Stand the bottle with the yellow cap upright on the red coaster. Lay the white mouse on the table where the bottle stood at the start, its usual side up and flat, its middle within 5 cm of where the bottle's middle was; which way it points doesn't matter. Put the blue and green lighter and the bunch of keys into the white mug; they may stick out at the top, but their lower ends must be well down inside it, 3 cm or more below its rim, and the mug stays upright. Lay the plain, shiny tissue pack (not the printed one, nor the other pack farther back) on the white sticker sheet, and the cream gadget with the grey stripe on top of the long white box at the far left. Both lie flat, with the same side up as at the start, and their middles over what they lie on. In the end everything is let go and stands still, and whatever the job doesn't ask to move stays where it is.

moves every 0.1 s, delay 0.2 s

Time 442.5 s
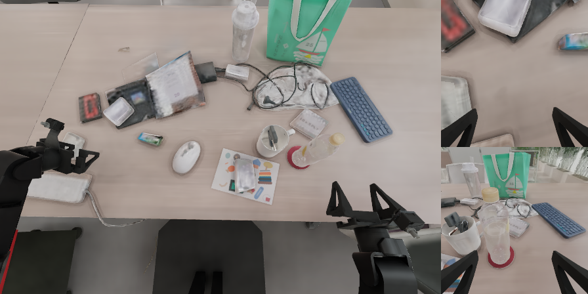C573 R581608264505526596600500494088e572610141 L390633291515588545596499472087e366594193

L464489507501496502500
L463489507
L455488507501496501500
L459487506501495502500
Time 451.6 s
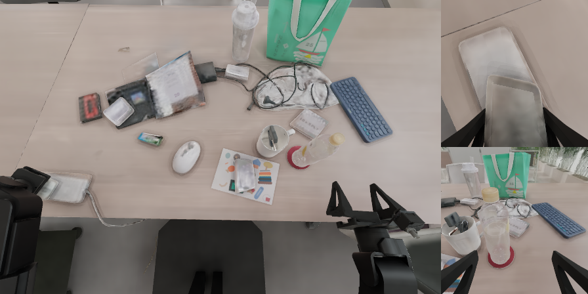C573 R581608264505526596600500494088e572610141 L350644266457587523545498589062e377606183

L502506499
L502504499
L502503500
L502503500
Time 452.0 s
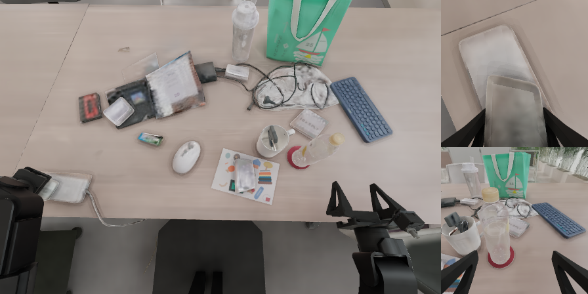C573 R581608264505526596600500494088e572610141 L350645265457588522545499589062e377606183

L502503500
L502503500
L502503500
L502503500
L502503500
L502503500
L502503500
L502503500
L502503500499500500524
L502503500499500499524
L501499500501500499515
L498494502
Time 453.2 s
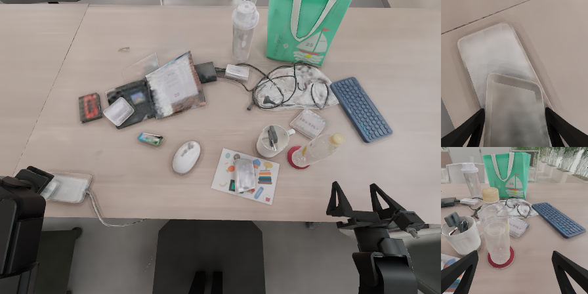C573 R581608264505526596600500494088e572610141 L351646265457588521545501589076e377606183

L499494502
L499495502
L499495502
L504473499
L509452497
L508449506502510505500
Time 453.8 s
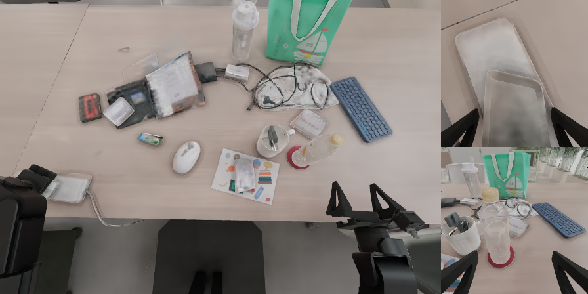C573 R581608264505526596600500494088e572610141 L352646264460589520544500590084e376606183

L509461511503518505500e471472497
L516483510502520502500e480480494
L512492508500521504500
L513499508499519501500
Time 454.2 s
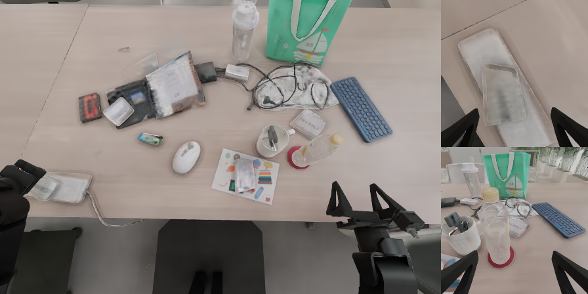C573 R581608264505526596600500494088e572610141 L358631267463589529556497583084e369599183

L511500508500518501500
L509498507501518502500
L508498507501518502500e487485494
L507497508501518502500e486483496
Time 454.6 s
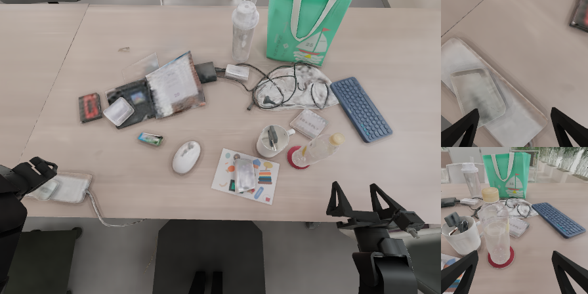C573 R581608264505526596600500494088e572610141 L366632272474588539578496562084e366596181

L505496508500519504500
L511502506499519501500
L509504505499518502500
L505504505499517503496
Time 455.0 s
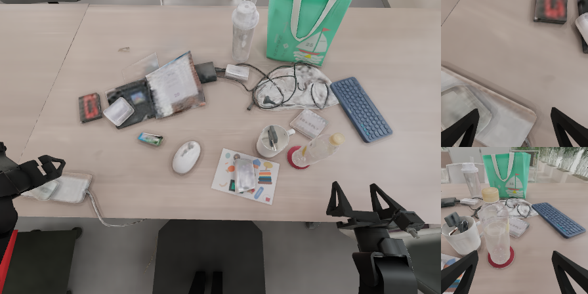C573 R581608264505526596600500494088e572610141 L372630277486586548593494537084e363592180

L503507505498517502500
L502506507498516502500
L500504510499516502500
L502501512500517502500
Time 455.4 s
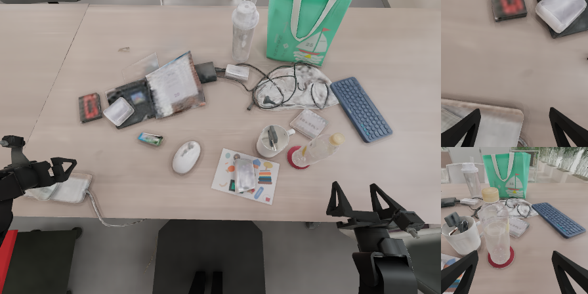C573 R581608264505526596600500494088e572610141 L379631280501586551599494509080e360589180

L499502511499516503500
L501503511499516502494
L500503511500516502494
L500504511500516502494
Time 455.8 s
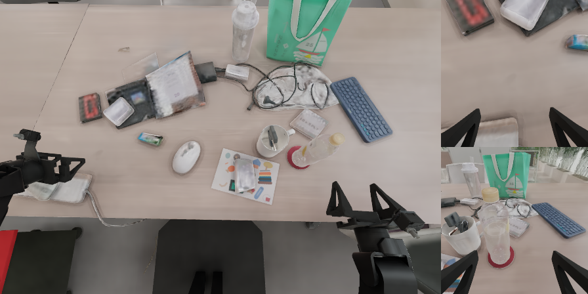C573 R581608264505526596600500494088e572610141 L386631285516585550598494480079e358585185

L499504511499515502500
L499503512499515502500
L499503512500516502500
L499504512500515502495
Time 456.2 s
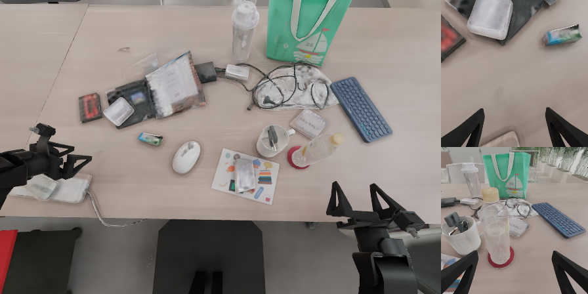C573 R581608264505526596600500494088e572610141 L392631289529584545588494453071e357582192

L499505512499515502495
L502506512499516502495
L504507514499515501500
L510508514499516500500
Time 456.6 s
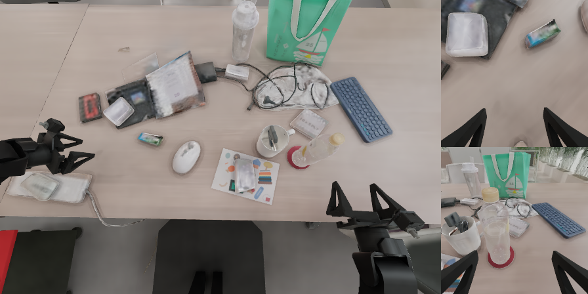C573 R581608264505526596600500494088e572610141 L396630292540584537572497430066e358579201

L511508514499516500500
L510506515499515500500
L509506515499515500500
L510506515500516500495
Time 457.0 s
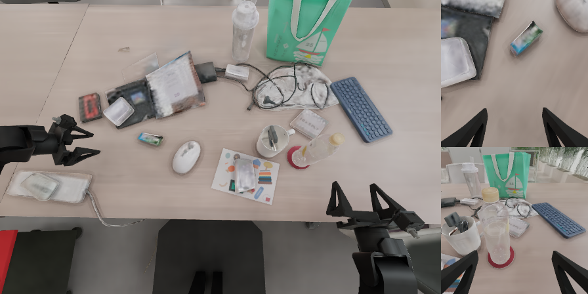C573 R581608264505526596600500494088e572610141 L401631297549584526549498413064e362578214

L511506515499515500495
L514504515499515499500
L514503516499516499500
L518499516499516497500e519464544
